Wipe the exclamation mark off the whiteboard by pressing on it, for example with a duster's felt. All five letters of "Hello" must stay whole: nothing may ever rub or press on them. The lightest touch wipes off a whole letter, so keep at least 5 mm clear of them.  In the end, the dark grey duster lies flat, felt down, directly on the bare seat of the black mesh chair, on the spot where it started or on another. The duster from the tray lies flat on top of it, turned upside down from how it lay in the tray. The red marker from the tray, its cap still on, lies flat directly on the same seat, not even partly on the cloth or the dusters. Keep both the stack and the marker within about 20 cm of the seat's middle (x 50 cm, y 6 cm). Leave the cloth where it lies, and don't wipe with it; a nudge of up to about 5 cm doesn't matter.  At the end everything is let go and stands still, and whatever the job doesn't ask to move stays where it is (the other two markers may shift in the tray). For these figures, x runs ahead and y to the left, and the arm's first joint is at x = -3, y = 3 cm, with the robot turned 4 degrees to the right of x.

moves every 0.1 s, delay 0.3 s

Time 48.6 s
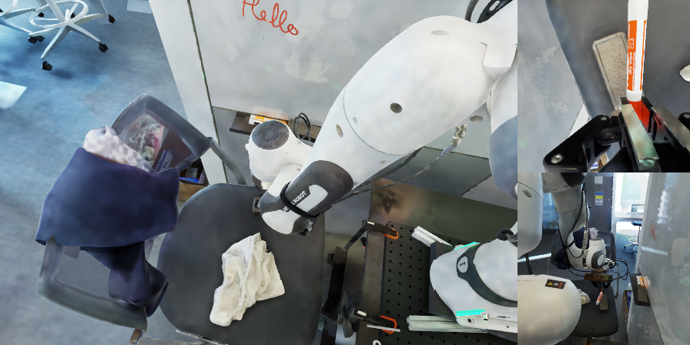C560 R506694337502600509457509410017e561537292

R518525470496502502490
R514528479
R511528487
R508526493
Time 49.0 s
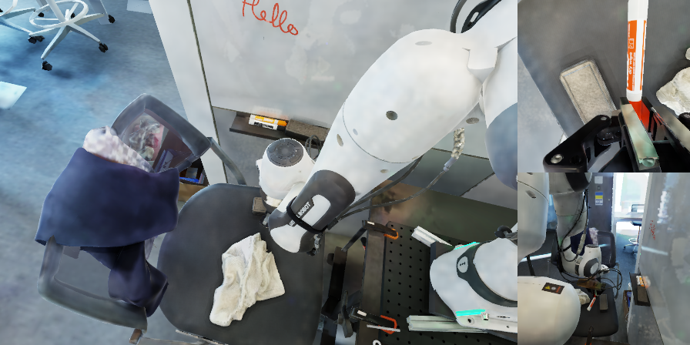C560 R510701325498600502452501412017e560539295

R505522497
R502517499
R500513500
R499507500
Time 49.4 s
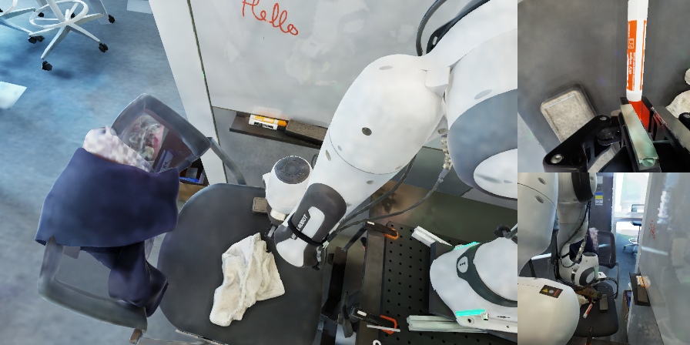C560 R513710320498600501451500413017e556545298

R499505500
R499505501
R499505501
R500506501
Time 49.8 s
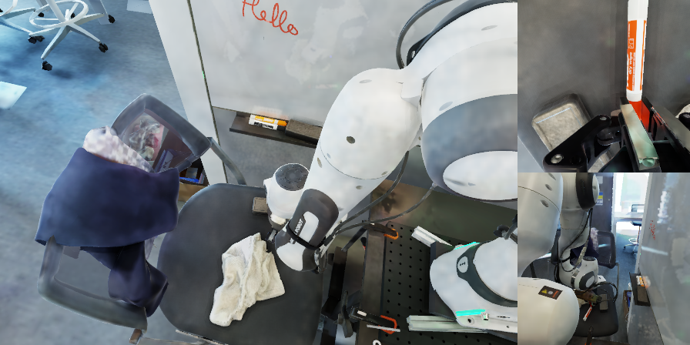C560 R514715320498600501451500413017e554549300

R500506501
R500503501
R500503501
R500503501
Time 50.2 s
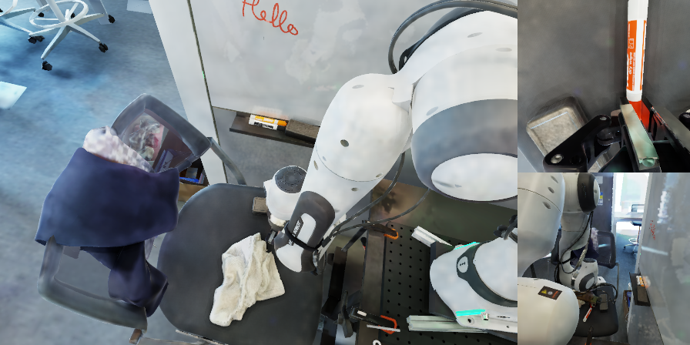C560 R514717320497600501451499413017e552551300

R500503501
R500503501
R500503501
R500503501
R500503501
R500503501500499500515
R500503501500499500515
R500503501500498500515
R500502502500498500508
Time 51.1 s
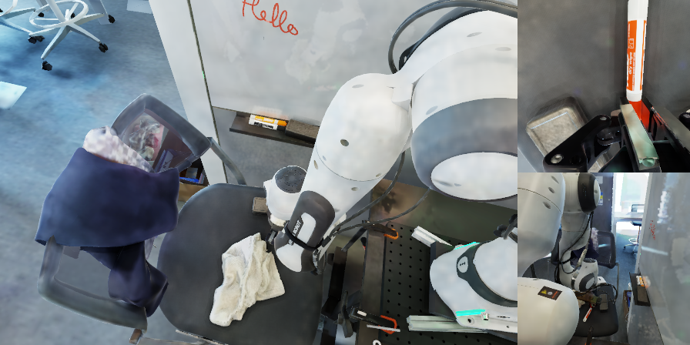C560 R514717320497600501451499413017e552551301

hold
hold
hold
hold
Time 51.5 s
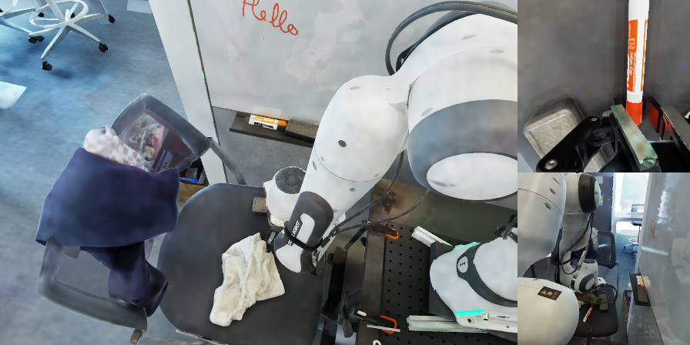C560 R513718320497600501451499413032e552552301

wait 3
R499475503500498500500
R498452505500496500500
R496428507500494499500
R499411506499491498500
R505425500499492497500
R509423497499492497500
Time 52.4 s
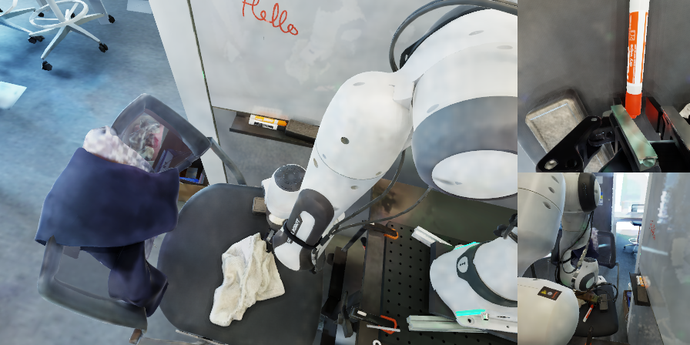C560 R511715321496600501453499412032e554549300

R513423497499491496500
R513418500500490496500
R511412501500490496500
R512415506501491496500
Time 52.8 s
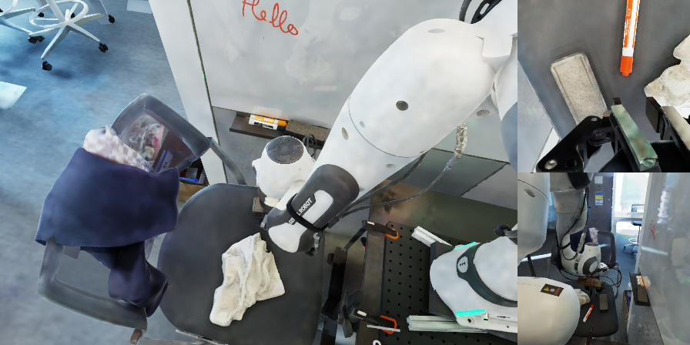C560 R507695324496600501459499409032e564535295

R514422510503492496500
R516436520506494495500
R516449528509496494500
R515465536511498494500
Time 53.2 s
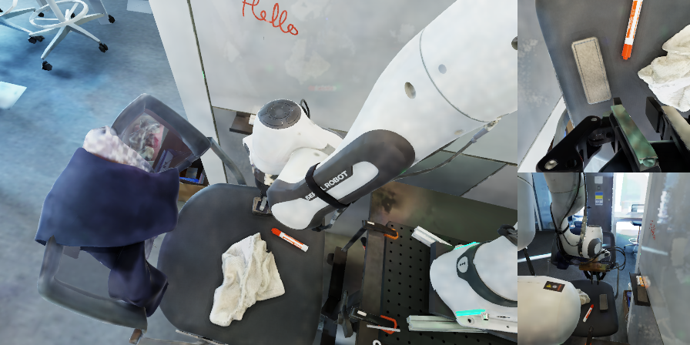C560 R505673328498600501470500405032e577524291

R514477542513499493500
R513486538512501494500
R512493539513502494500
R511499542514502494500
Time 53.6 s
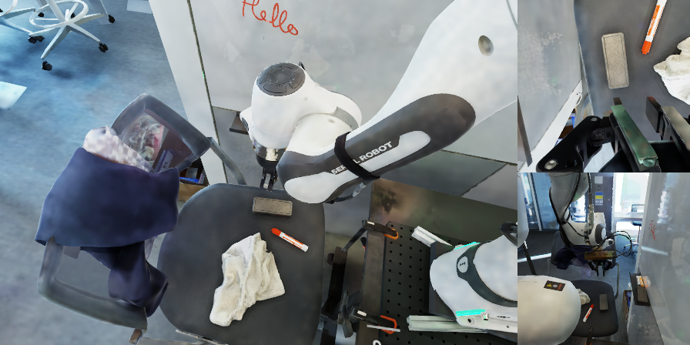C560 R506659338500600509477509403032e587519291

R511503546515502494500
R508503536513502495500
R506504538513503496500
R505504541514502496500
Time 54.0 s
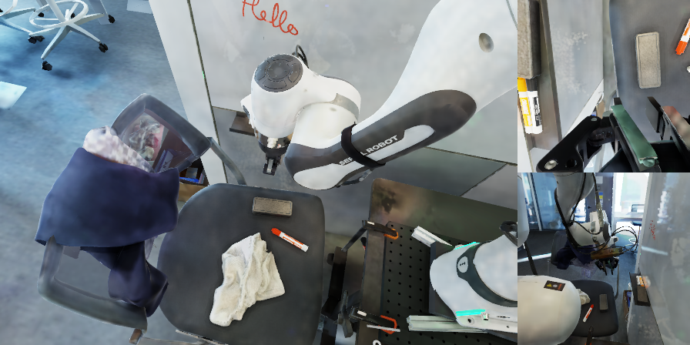C560 R509657350504598521478521405032e586520292

R505504547516502496500
R504502539514502497500
R504503540514502497500
R503502542515502497500
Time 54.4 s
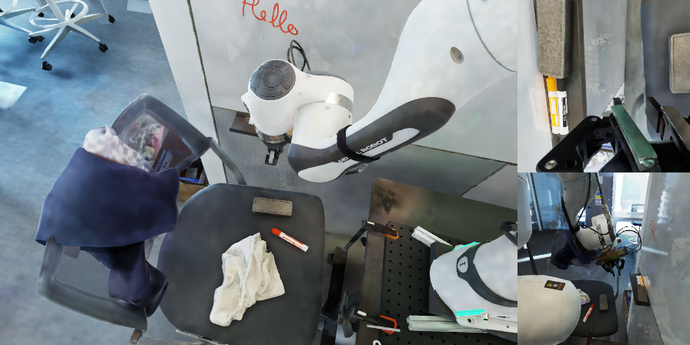C560 R511660361508594532479533408032e581523293

R504502548517502497500
R503501540514502498500
R503502541514502498500
R503502543515501498500
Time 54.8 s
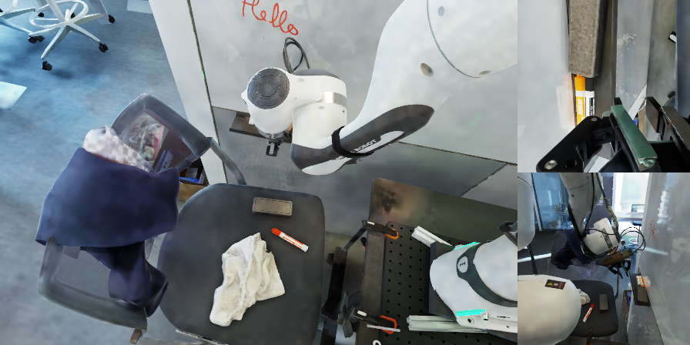C560 R512662373511590543480544413032e576526294

R504503549517501497500
R503501539514501498500
R501509529511501499500
R499515521509501500500
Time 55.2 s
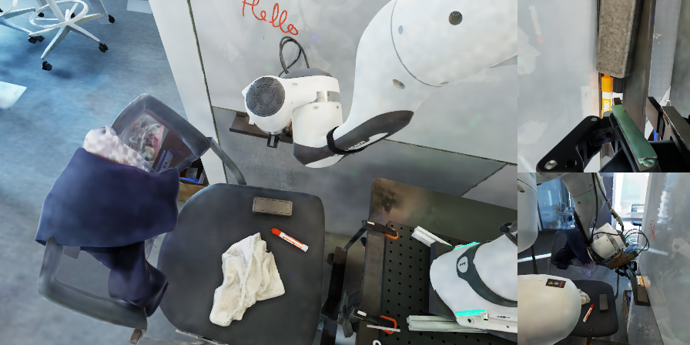C560 R514664385514584553482555418032e569531295

R499522516507501500500
R500526514506501500500
R504517510505501501500
R509507507504501501500
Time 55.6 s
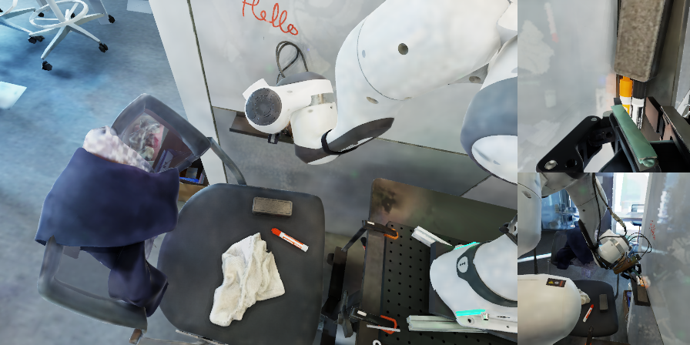C560 R514670393515579559483561423032e562537296

R513497505504501501500
R515490503504501501500
R517488499503501502500
R520489495503501502500
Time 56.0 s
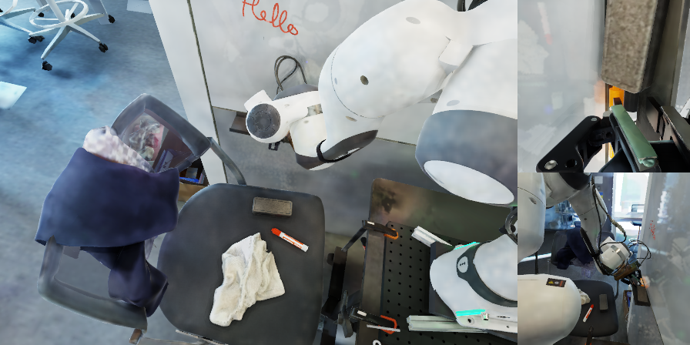C560 R516678394516578560483562424032e556544296

R522490493
R523491491
R518488490
R513486490
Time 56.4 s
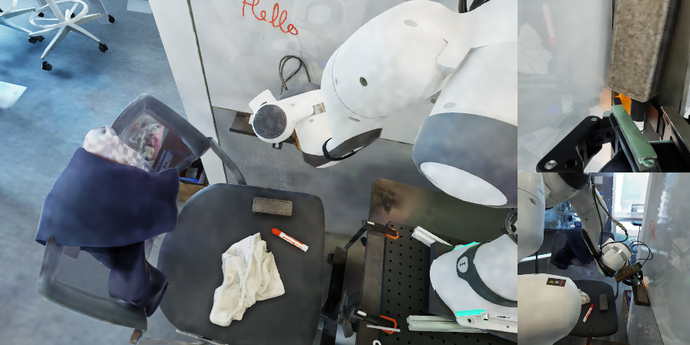C560 R519678396516577562483564425032e556544296

R506469480
R502452471502501501500
R515453463507502500513
R531461458511502498513
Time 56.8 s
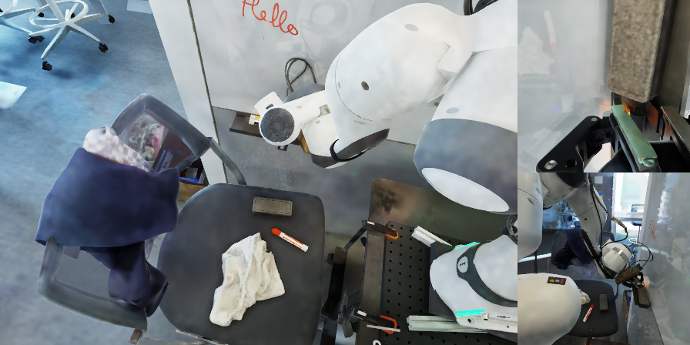C560 R522678394516577562484564425032e557542293

R540475460511503498512
R547487462512503498518
R550492467514503498515
R549494470515503499515
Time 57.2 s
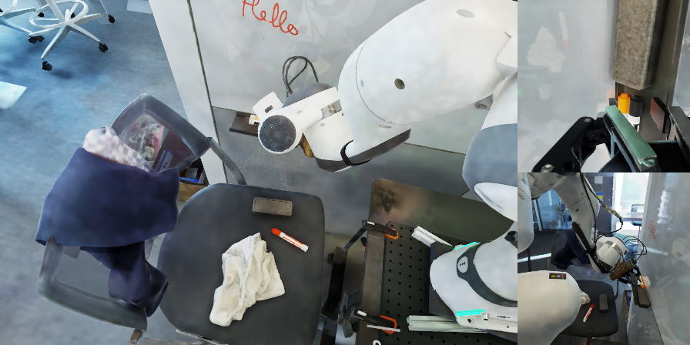C560 R522668387516572568486569430044e561536286

R539493477513502500509
R533493482512502500516
R529492487511501500515
R527492489511501500513
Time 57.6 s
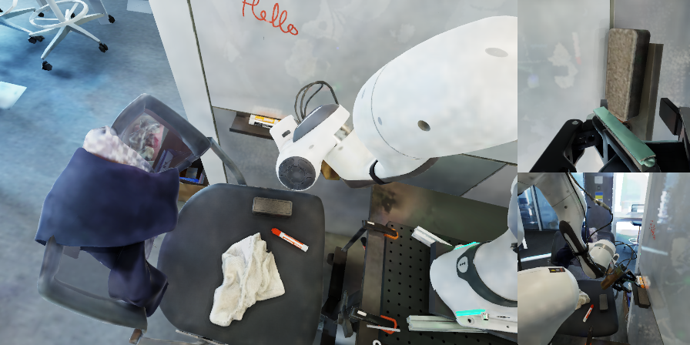C560 R534669378519563575488578438060e562534276

R524492490510501501505
R520491492509500501500
R517491494508500501500
R515490495507500501500
